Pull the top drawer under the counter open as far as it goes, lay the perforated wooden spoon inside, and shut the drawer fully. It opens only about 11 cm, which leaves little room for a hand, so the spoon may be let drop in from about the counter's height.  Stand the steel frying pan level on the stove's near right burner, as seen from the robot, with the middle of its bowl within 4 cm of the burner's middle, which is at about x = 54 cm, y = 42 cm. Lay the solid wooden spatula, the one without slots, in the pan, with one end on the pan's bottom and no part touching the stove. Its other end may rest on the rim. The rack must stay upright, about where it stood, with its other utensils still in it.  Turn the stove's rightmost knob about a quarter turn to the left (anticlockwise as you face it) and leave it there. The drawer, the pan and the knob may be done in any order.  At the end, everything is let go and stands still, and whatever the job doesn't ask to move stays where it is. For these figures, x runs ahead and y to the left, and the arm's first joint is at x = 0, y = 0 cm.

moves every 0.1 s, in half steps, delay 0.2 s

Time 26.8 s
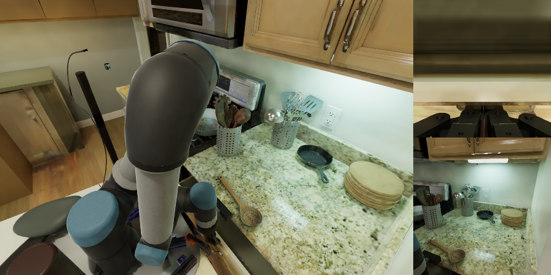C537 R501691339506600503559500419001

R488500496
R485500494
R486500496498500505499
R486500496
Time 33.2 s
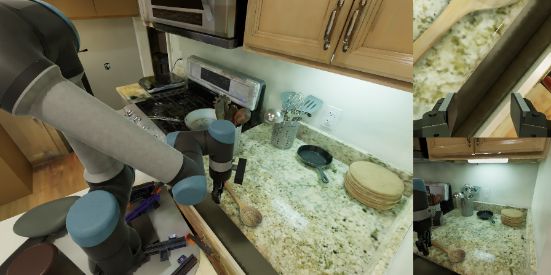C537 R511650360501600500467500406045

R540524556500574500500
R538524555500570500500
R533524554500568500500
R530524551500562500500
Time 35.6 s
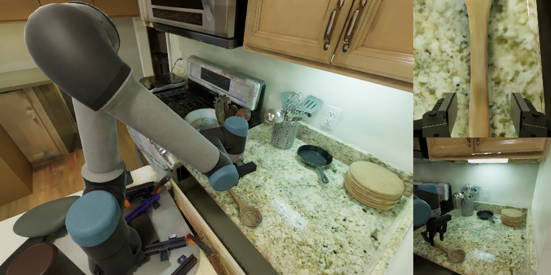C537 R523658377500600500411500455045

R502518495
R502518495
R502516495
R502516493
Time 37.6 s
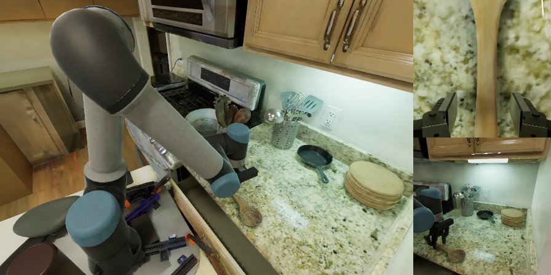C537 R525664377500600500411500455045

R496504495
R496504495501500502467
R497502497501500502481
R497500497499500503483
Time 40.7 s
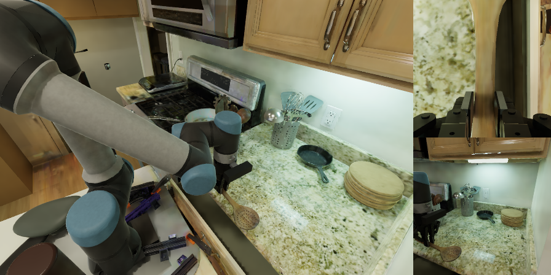C537 R512643361500600500416500446017

R465468459500492500490
R480482477
R488490489
R494496496
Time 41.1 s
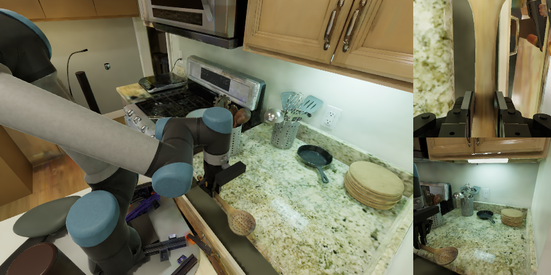C537 R505636352500600500419500441017

R495498498
hold
hold
hold
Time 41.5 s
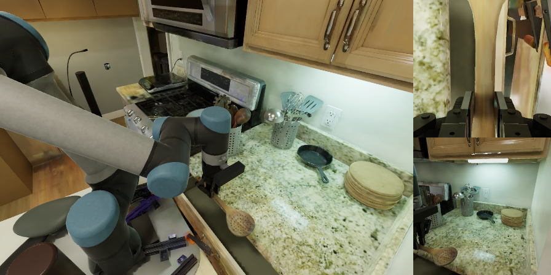C537 R504635351500600500420500440017

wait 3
R506502498499498504490
R511510490500496519490
R522520478501492540490
R535530465504486562490
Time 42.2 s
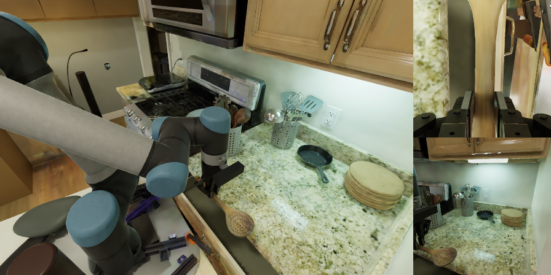C537 R504636351499600500420499440017

R543540452509482582490
R548546443513480595490
R550550436520480601490
R548550437525482599490
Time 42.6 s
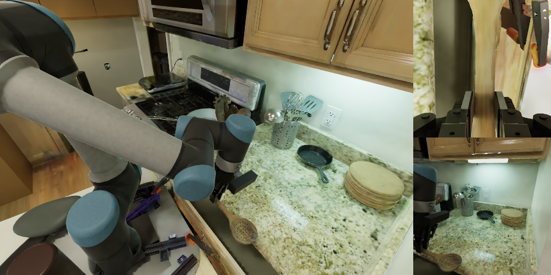C537 R507639348477597500425482436017

R542546443528486588490
R533536455523490568490
R523524469517494545490
R514514480511496526490
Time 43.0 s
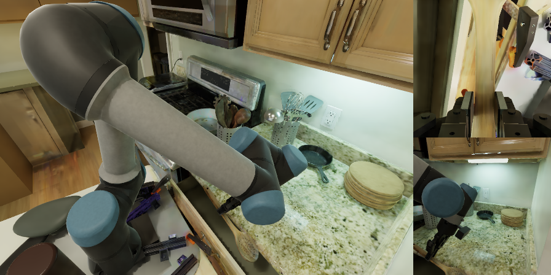C537 R512645341440580505442461429017

R509508490507498514490
R507504496503500508490
R506502498
R504502499
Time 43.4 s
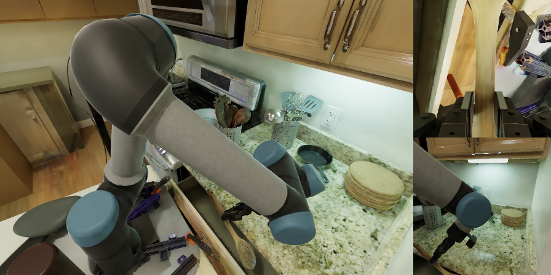C537 R514647338429570508449457425017

hold
hold
hold
hold
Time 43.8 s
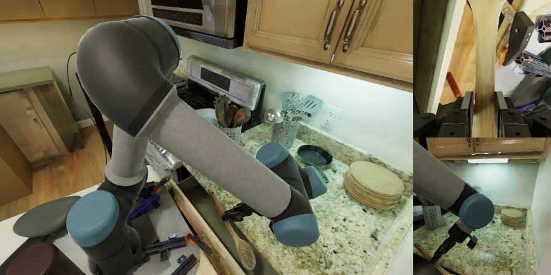C537 R514647337428569508450457425017

hold
R501512502
R503522501
R503530503
R501534504
R501534504
R502534506
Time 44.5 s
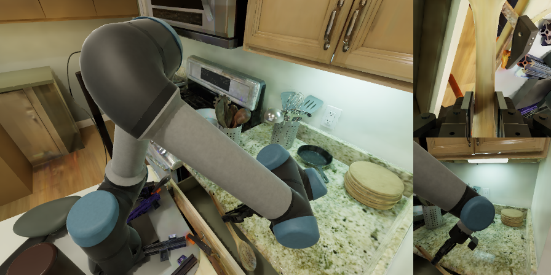C537 R515649337428569509450457425017

R502532506
R500530506
R500528506
R500526506
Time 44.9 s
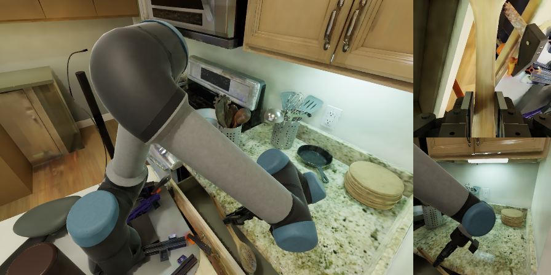C537 R516653338428569509449457426017

R500524506
R498520507
R498518507
R498516507
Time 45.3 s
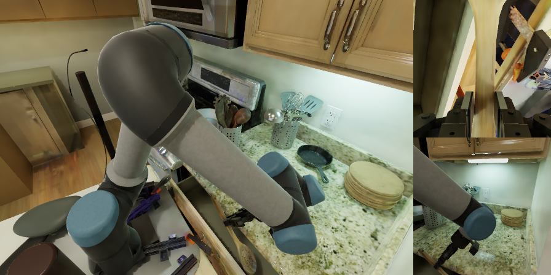C537 R517656338428569509449457426017

R498516507
R498514505
R498512505
R499510504
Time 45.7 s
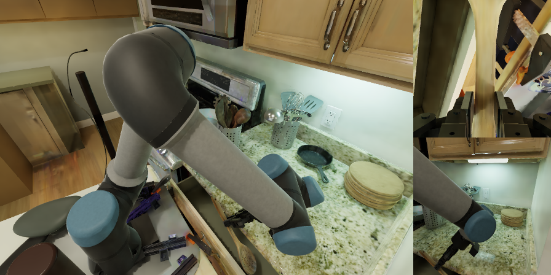C537 R517658338428569509449457426017

R500510506
R500508506
R500508506
R503508508
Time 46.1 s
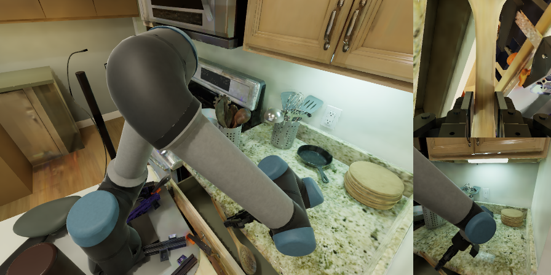C537 R517659339428569509449456426017

R503508508
R504508507
R504506507
R504506505
